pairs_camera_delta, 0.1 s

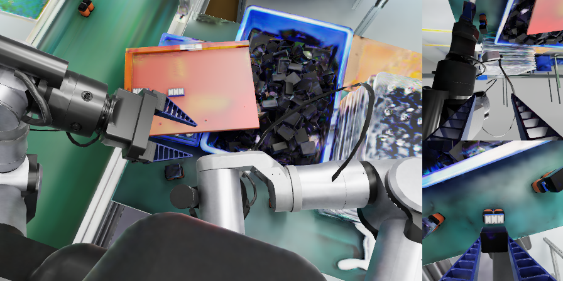R 34 147 706, 10 17 98, 83 53 -18, 41. L -40 -2 514, 82 29 50, 13 -94 32, 57. Camera 835, 0 -32 -95

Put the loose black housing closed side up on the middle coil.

R: position x=+2 y=+1 z=+2 rotation rx=+0.1 ry=+0.3 rz=-0.2 grip=-12 | L: position x=+0 y=+0 z=+0 grip=+1
